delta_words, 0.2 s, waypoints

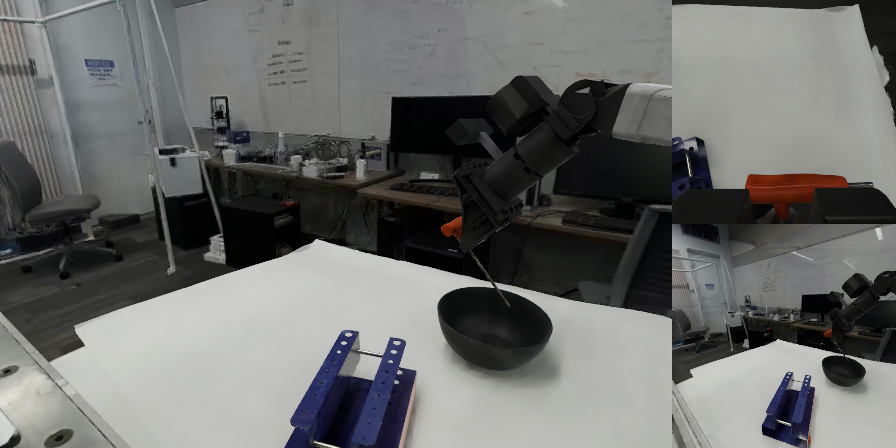R 198 233 584, -56 72 42, 64 6 76, 9. Camera 416, -1 32 95, 100 2 0

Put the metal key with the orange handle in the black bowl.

R right 3 down 4 away 2 tipaway 0 close 9
